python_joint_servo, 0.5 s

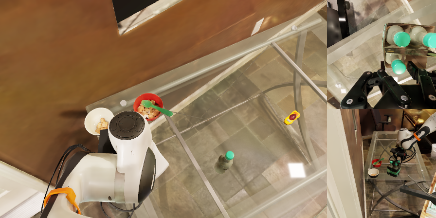R joints -2 -4 -2 -143 -2 140 88, 469 -30 160, 1 1 -100, 100 1 1, 52. Camera 266 -104 958, 45 1 -89, 2 -100 -1
arm.servo_j([-0.028, -0.068, -0.036, -2.489, -0.030, 2.441, 1.533])
arm.gripper.move(0.052)

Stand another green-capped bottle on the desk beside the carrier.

arm.servo_j([-0.028, -0.045, -0.037, -2.473, -0.029, 2.441, 1.531])
